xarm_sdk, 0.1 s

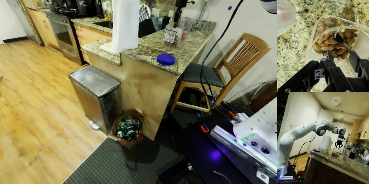R 744 -52 138, 1 -1 -100, -65 76 -2, 35. Camera 22 617 310, 65 -36 -67, -43 -90 7
arm.set_servo_cartesian([743.9, -51.9, 138.3, -179.1, 0.2, -139.4])
arm.set_gripper_position(338)

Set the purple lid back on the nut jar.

arm.set_servo_cartesian([746.7, -51.4, 140.1, -179.6, 0.6, -139.3])
arm.set_gripper_position(334)
